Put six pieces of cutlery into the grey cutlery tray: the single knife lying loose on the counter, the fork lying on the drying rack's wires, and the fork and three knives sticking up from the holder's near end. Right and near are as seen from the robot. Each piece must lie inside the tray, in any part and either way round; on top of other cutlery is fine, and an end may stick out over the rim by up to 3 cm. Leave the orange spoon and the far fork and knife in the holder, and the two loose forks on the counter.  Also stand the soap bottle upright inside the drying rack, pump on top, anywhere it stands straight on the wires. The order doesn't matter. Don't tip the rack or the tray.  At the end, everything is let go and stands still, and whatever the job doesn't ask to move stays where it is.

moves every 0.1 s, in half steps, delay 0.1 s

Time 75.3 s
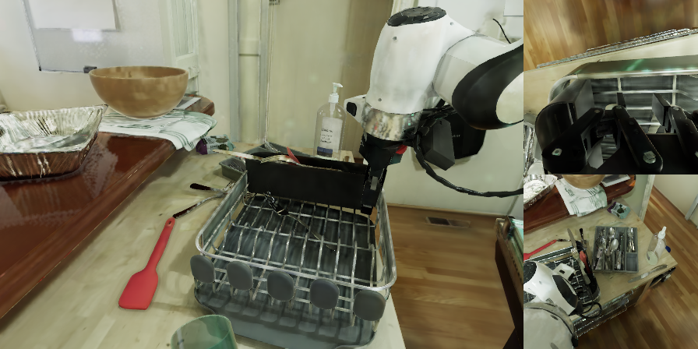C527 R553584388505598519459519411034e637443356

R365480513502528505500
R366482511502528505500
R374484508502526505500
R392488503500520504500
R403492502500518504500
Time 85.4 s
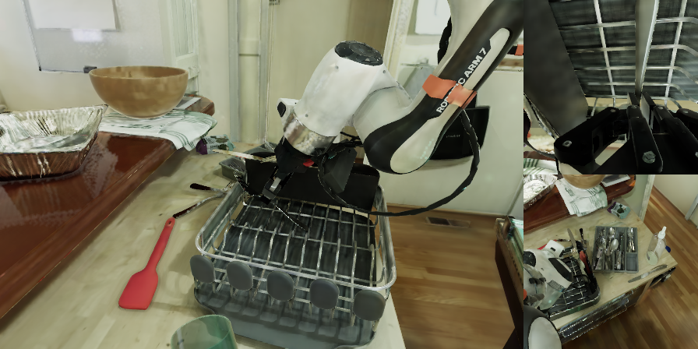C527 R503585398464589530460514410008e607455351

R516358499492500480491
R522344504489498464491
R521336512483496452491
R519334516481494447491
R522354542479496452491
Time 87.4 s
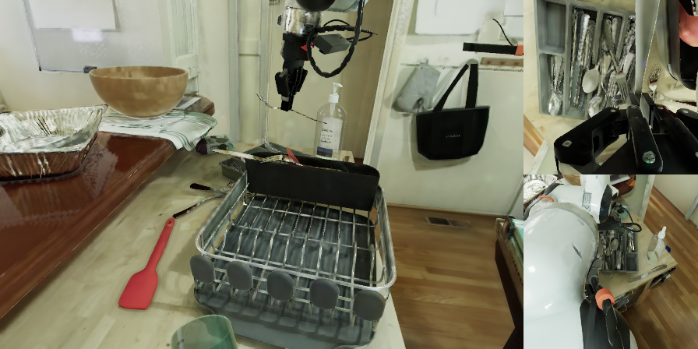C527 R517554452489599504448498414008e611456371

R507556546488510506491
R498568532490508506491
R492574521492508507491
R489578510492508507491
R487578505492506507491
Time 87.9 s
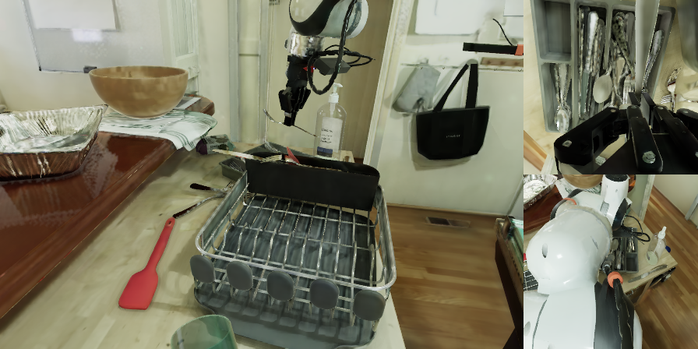C527 R520570460487599499443492418008e605462377

R488580501494506508491
R490578502494506508491
R492572498495504506491
R494560495496502505491
R492546494
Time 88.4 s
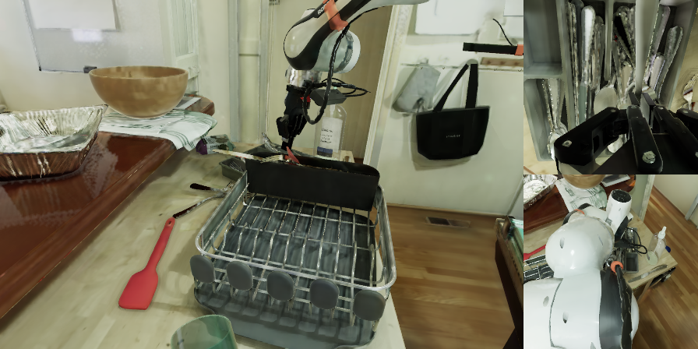C527 R519588462484599497440488421008e600469382

R490532493
R488520492
R487512494
R487500494
R487496494
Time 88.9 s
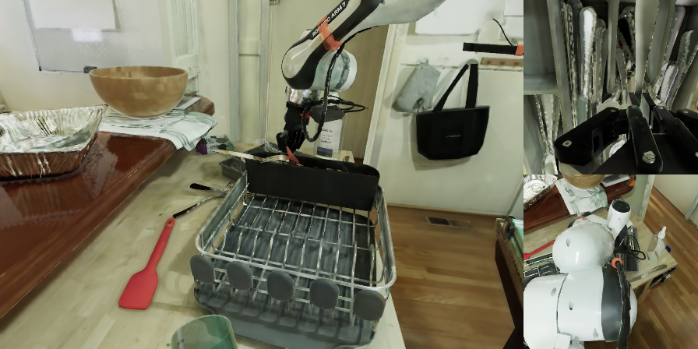C527 R520597461484599496439487421008e598473384

R487494494
R487496494
R487498494
R487500494
R487496494
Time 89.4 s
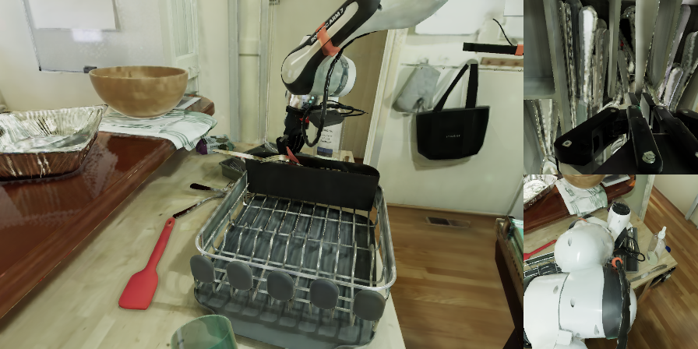C527 R520600462484599497439487421008e597475385

R487492494
R488486492
R488482492
R488482492
R488480492
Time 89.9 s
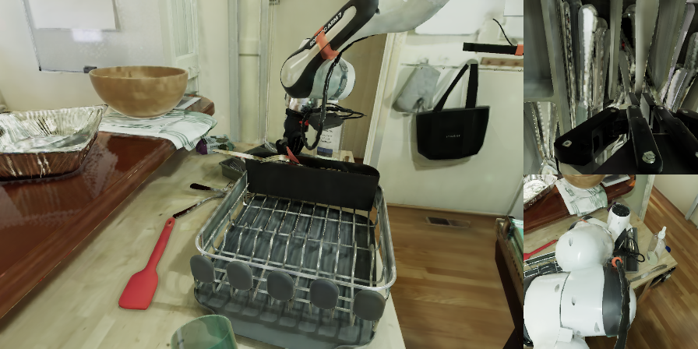C527 R519601462484599497440487421008e597475385

R490482493
R495484493
R501488494
R503490493
R505492494
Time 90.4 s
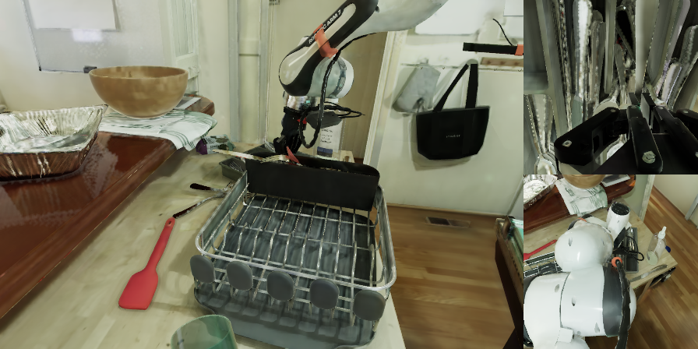C527 R517599462482598497440487421008e597475385

R506494492
R506498492
R506500492
R507502495
R506502496
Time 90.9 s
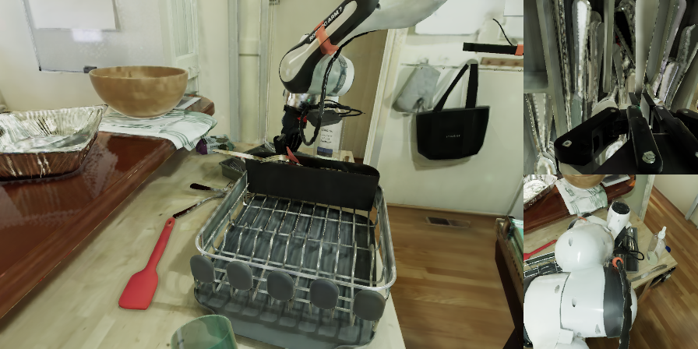C527 R518598461482598496440486421008e597475385

R504500497
hold
hold
hold
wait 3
R500500500500500500515
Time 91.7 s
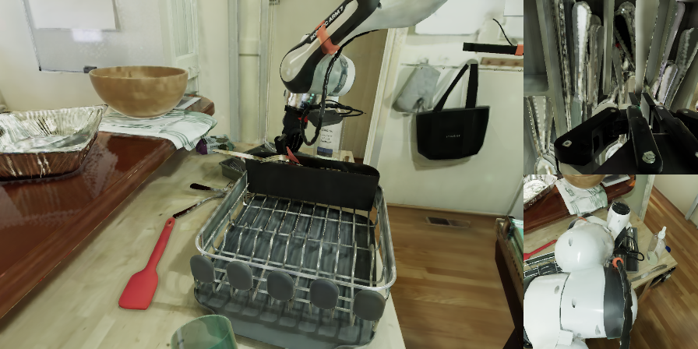C527 R518598461482598496440486421008e598474385

R500498500500500500515
R500478500500500500515
R500460500500500500506
R508422506501502498536
R515394514502502496536
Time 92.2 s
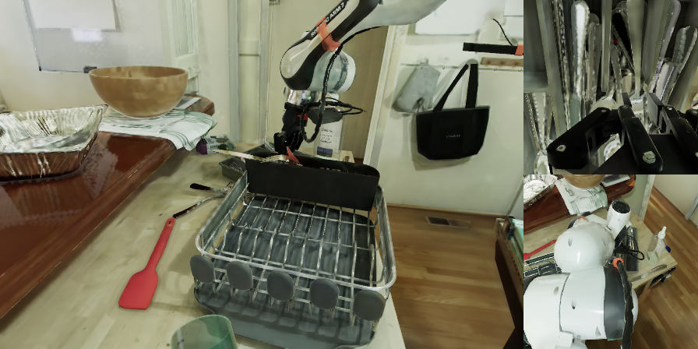C527 R517594460481598495441485421026e599472384

R530372525502504492533
R537360533503508488524
R542360542504510487515
R544364548504512487505
R547374558505512485500
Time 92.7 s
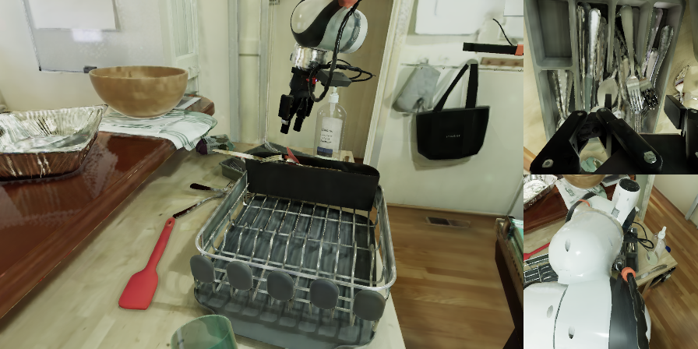C527 R523568465483598495440486421060e607464382

R554382568506514483500
R559394580506514483500
R565400591505514480500
R564420593504514482500
R560436591506514483500
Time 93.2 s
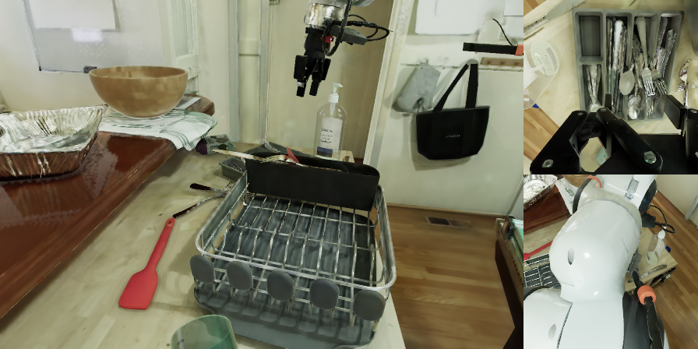C527 R535547476489599495436490424060e612460382

R553452588508512484500
R551470589508510484500
R551482593506510483500
R551490598505508485500
R553500601507506486500
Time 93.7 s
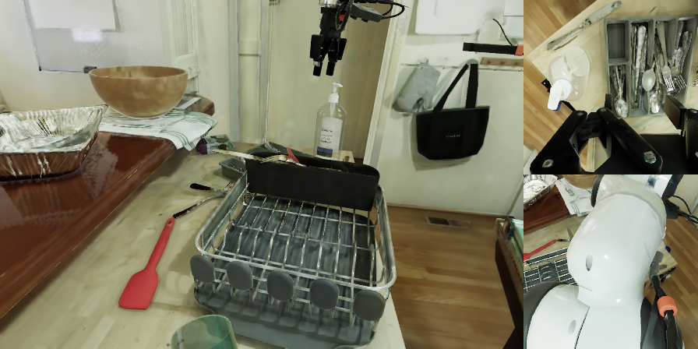C527 R546538488493600496431492428060e614461387

R549506597507504486500
R543512587506502487500
R533512574506502487500
R522512561505500489500
R514510553505500489500
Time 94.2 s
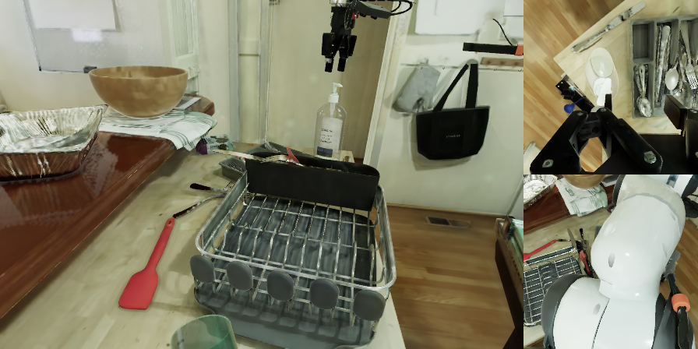C527 R556537500496600497430495429060e614466393

R511510547504500491500
R510510545506500492500
R509510542506500492500
R508510539504502491500
R509510537504502491500
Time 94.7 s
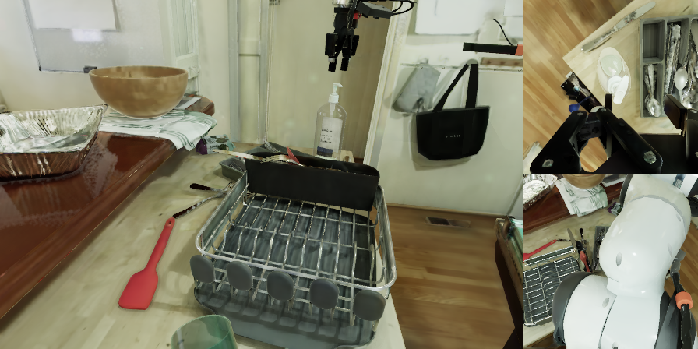C527 R559537504497600497429496429060e614468396

R509512537504500491500
R505512536505500494500
R503512530505500494500
R499510526503500493500
R495510524503500493500
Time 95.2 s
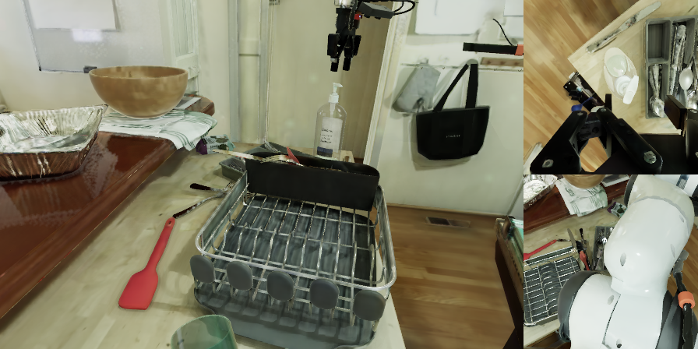C527 R561538506498600497429497429060e614470398

R494510522505500494500
R494510522505500494500
R495510520504500495500
R496504518504500495500
R497498512
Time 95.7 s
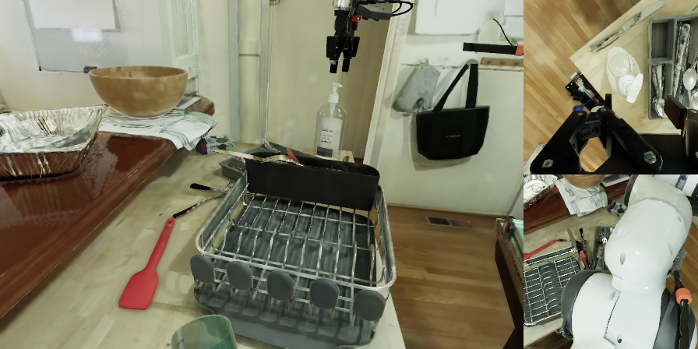C527 R560540508500600499430499429060e613472399

R498494504
R501494498
R503494495
R503498495
R503500495
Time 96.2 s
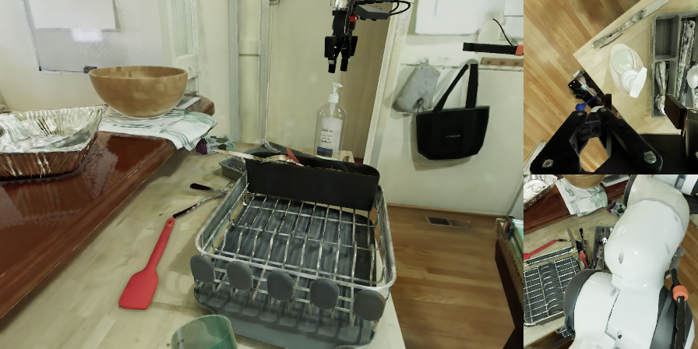C527 R559539509500600500430500429060e612473400

R503500495
R503500495
R503500495
R503500495
R503500495
R499530493
R496558494
R495576496
R493568501
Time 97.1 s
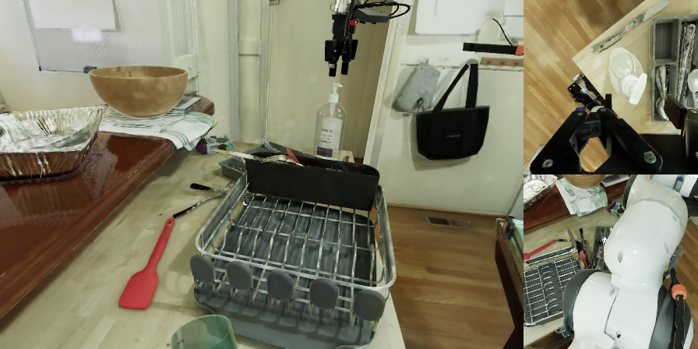C527 R560544508502600498429500429060e612473400

R491562505
R491554509
R490550511505502504500
R489544513505500504500
R488540512504500506500
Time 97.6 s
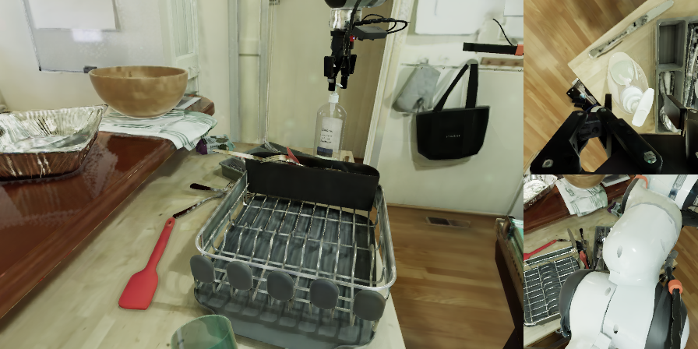C527 R561554507503600497429500430060e611473399

R485534513504500506500
R485532513504500506500
R484530515504500506500
R484530515504500506500
R484528515504500506500
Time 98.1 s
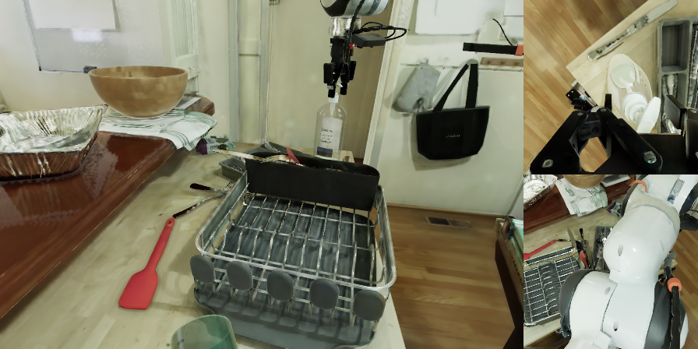C527 R561558506503600497429500430060e611474399

R484522515504500506500
R484518515505500507500
R484512515505500507500
R482510514505500507500
R483510512504500506460
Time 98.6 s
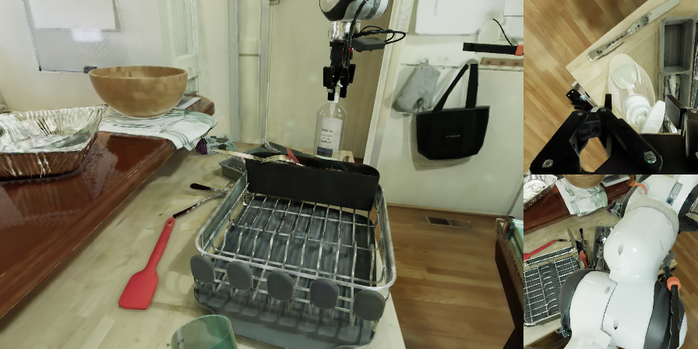C527 R561560507503600498429501430060e610474399

R483508512504500506460
R487508509502500505460
R492508507502500505460
R495506506500500504463
R496504505498500504470
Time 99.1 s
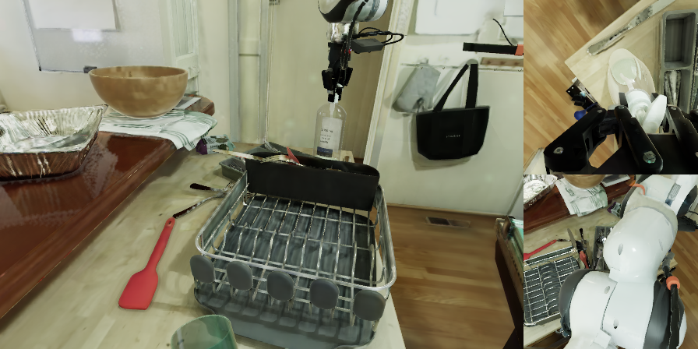C527 R559560508502600500429501430030e610474400

R496504503498500504470
R497504501499500502470
R496504500
R496504500
R496504500
R497504501
R497504501
R497504501
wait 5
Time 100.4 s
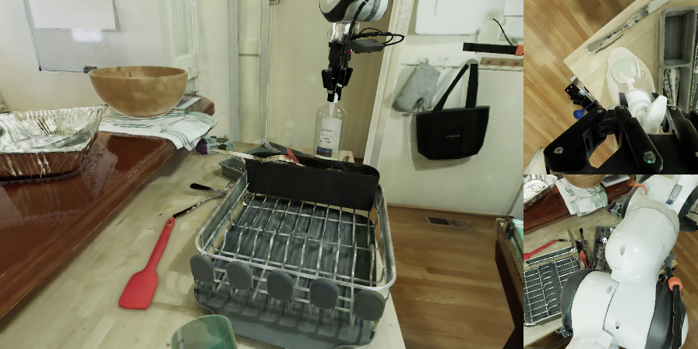C527 R559560508500600500429500430030e611474399

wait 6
R497460488
R496418476
R493376463
R498340453
R510360456
R517356446498504495490
R525358439499504493490
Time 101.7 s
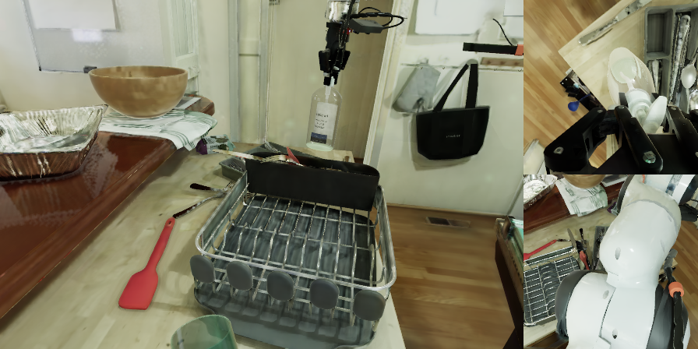C527 R554543504496600499431497428030e612470396

R528356418500502491490
R528352400501502489490
R532386415501504489490
R537410409498504490490
R545432406498504490490
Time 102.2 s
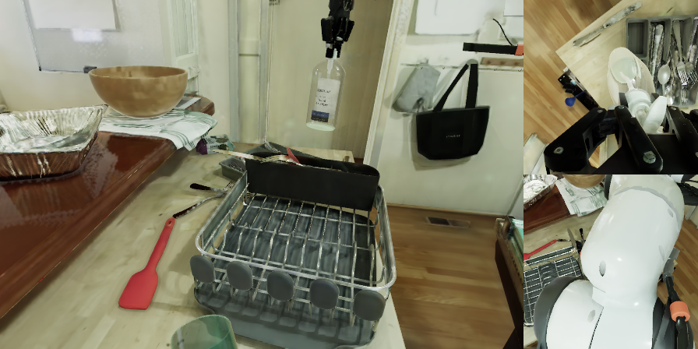C527 R551523493496600500432497427030e616462389

R549440399498502490490
R550444387498502490490
R550446378499500493490
R550450373499500493490
R551458371499500493490
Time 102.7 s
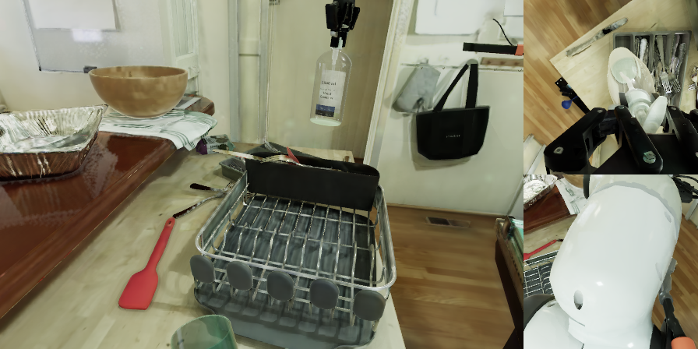C527 R551516478498600499434498425030e622453379

R550464373500500496490
R550470378502500496490
R549472379502500496490
R547474383504500497490
R546474385504498497490
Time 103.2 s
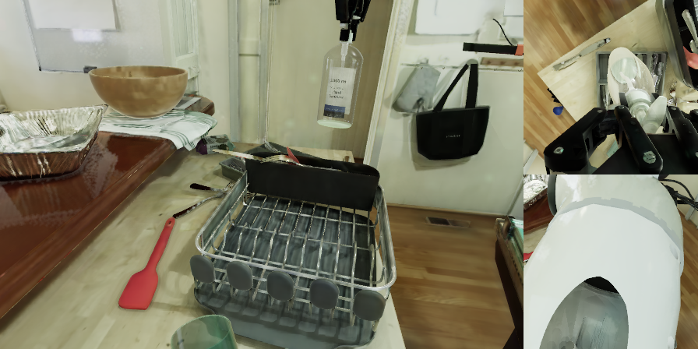C527 R553512458499600497436497423030e633446369

R538476388506498496490
R534478388506498496490
R530482392506500496490
R522484395505500498490
R517486400505500498490
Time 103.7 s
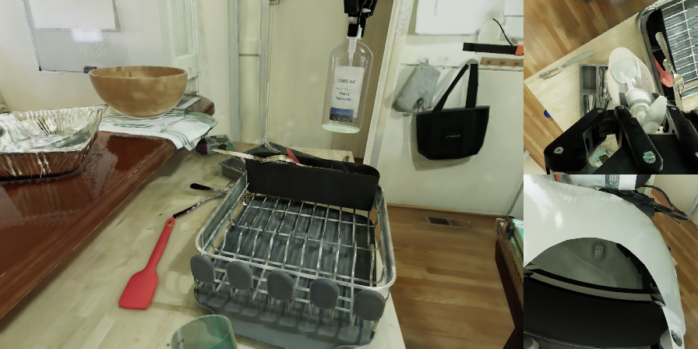C527 R551509439499600497439497421030e642443361

R513488404505500498490
R504490409508500497490
R498492412508500497490
R492492416508500497490
R487494421508500497490
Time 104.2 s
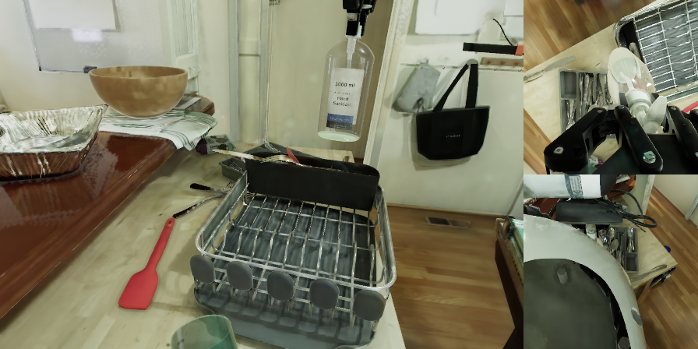C527 R545508421499600496442496418030e647442356

R485494424508500497490
R482494427506502496490
R480494426505502498490
R477494427505502498490
R475494428
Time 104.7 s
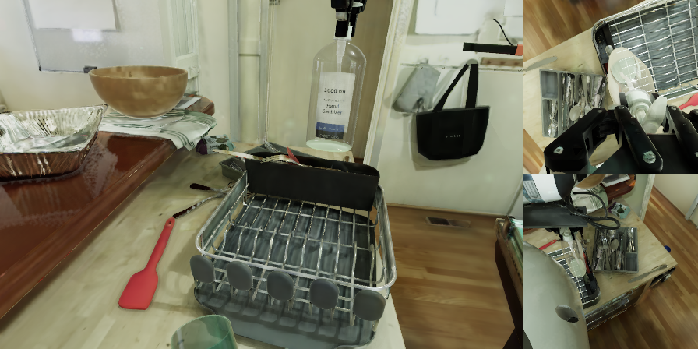C527 R536508405500600497445498417030e646442354

R474512434505502498490
R474532439
R476544448503502499490
R490564466
R503578484
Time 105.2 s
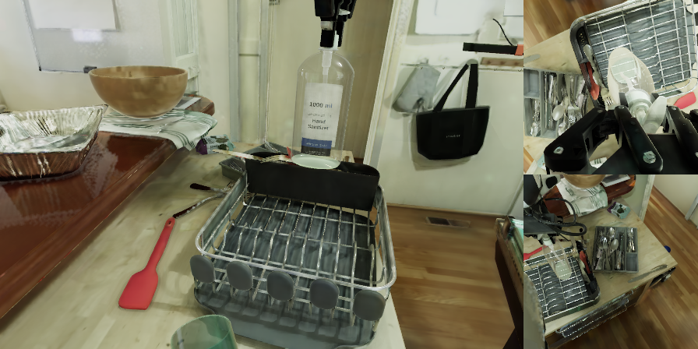C527 R528514392500600498447499415030e643442354

R513586495503506499490
R520592501503506499490
R522592500503506499490
R524586501
R524560501
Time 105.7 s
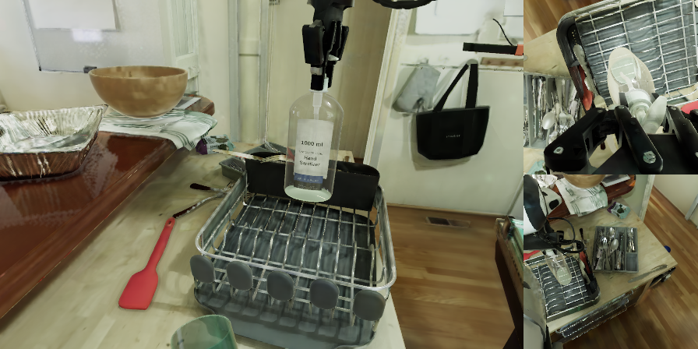C527 R527532391500600499447499415030e640442354

R521550501
R521540503
R519536502
R519532502
R519526502
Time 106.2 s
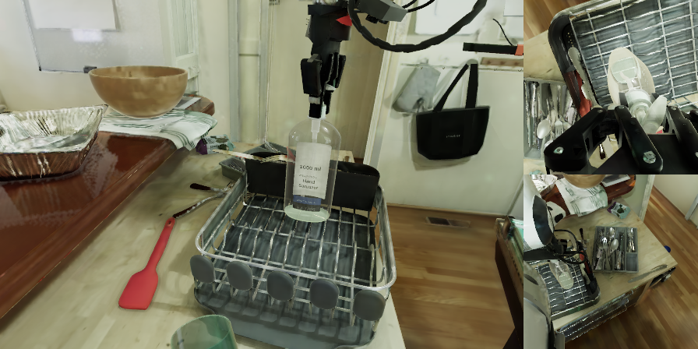C527 R527541391500600499447499415030e638443355

R519520502
R519512502
R519510502
R519510502
R519512502
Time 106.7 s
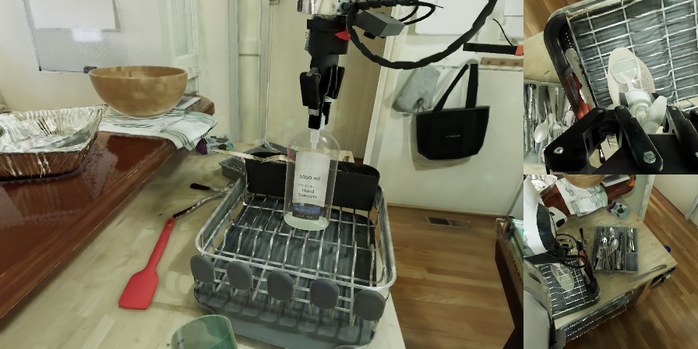C527 R527546391500600499447499415030e637443355

R519512502
R518508504
R518502504
R518496504
R519496502
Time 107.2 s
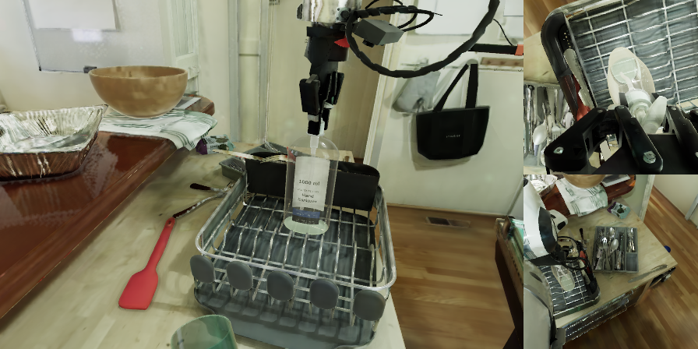C527 R527548391500600499447499415030e637443355

R519496502
R519496502
R519496502
R516496503
R513496502
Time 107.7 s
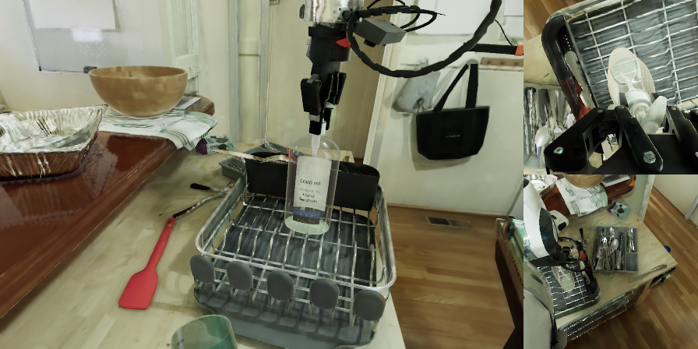C527 R529548391500600499445499417030e638443355

R508496502
R502496501
R497496501
R495496502
R495498502
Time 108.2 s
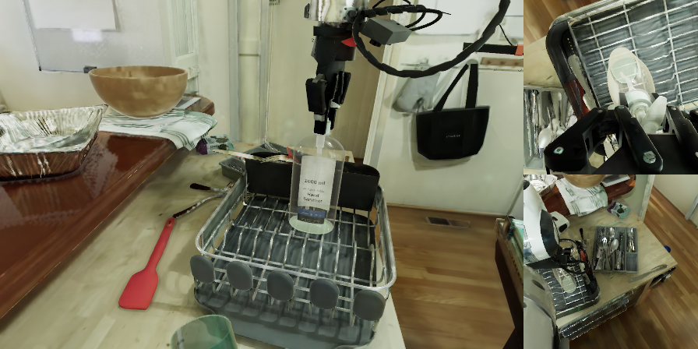C527 R530547391500600499445500417030e639442355

R496498503
R496498503
R496498503
R495498502
R495498502
R495498502
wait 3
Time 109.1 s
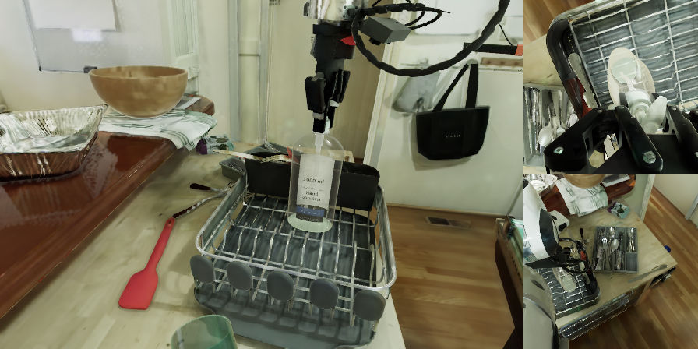C527 R530547391500600500445500417030e639442355

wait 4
R500502500498500499530
R500500500498500499530
R500498500498500499530
R503496499498500499523
R504454497498500499513
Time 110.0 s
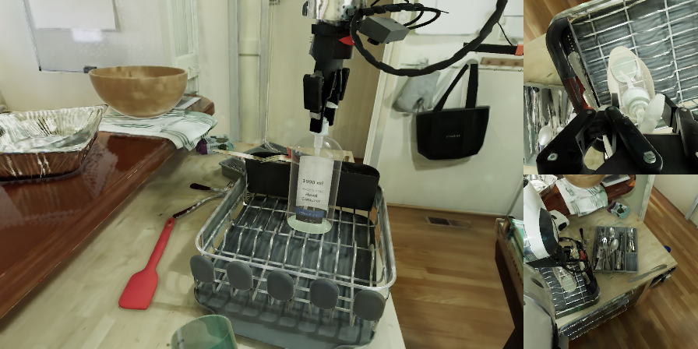C527 R529547392500600500445500417056e639442355

R505412498
R511394523498508499470
R521392548500516500471
R532434573500524500475
R535476588500528500485
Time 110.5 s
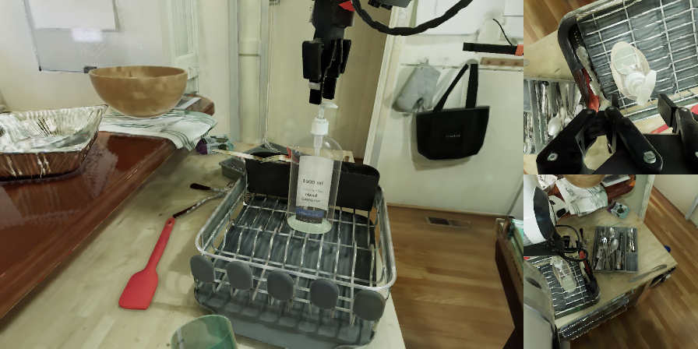C527 R529532397499600500440499420037e641442355

R536510591501530498494
R535526590499530497500
R531532588501530498500
R525534587501530498500
R522536588502530501500
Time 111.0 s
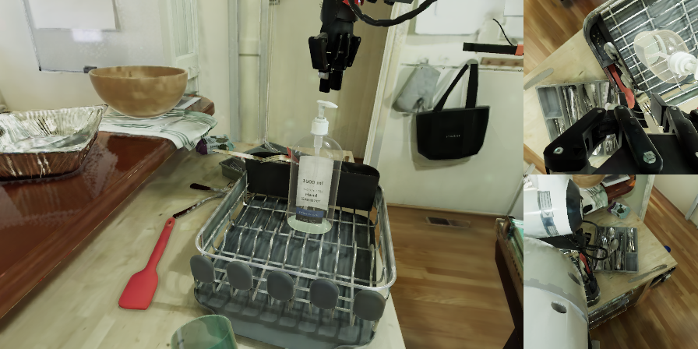C527 R536534414501600499426500432030e640442358

R521538590504530502500
R522540588504530502500
R527542586504530502500
R530546585504530502500
R531546584503530504500
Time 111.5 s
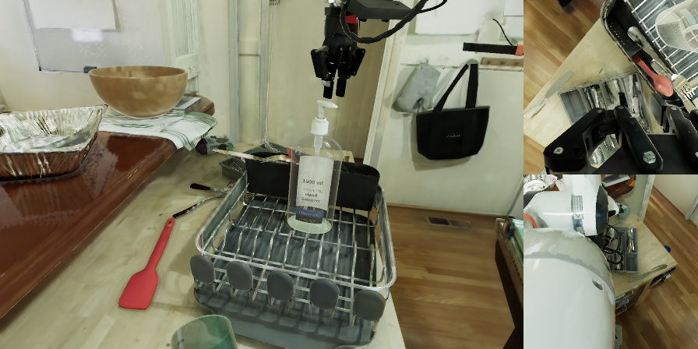C527 R542541430501600500415501447030e637444361

R533550580503530504500
R536552577503530504500
R536554573503530504500
R537554571503530504500
R538556569500530504500
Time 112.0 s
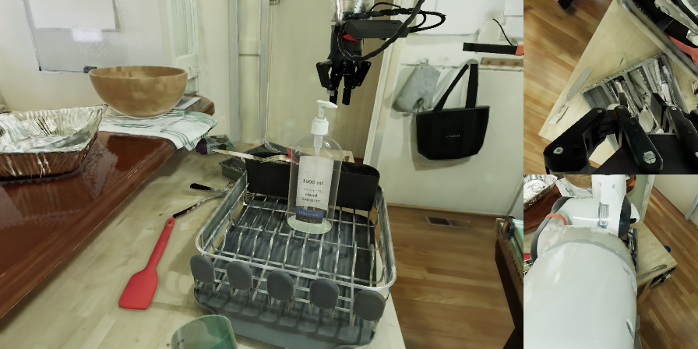C527 R550549446502600501407502463030e633445366

R539556567500528504500
R538556569499530506500
R536556568499530506500
R533556569501530507500
R532554571501530507500
